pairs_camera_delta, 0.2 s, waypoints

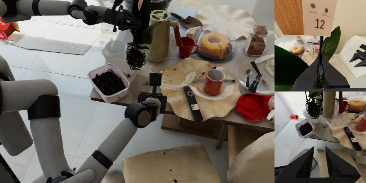R 40 24 1053, -12 -22 97, 99 9 14, 34. L 6 -265 1092, 97 25 6, -14 72 -68, 7. Camera 990, 0 -68 -73

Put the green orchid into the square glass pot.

R: position x=+0 y=+0 z=+0 rotation rx=-0.1 ry=+0.2 rz=+0.2 grip=+1 | L: position x=+20 y=+40 z=-16 rotation rx=-0.1 ry=+2.5 rz=+3.3 grip=-4
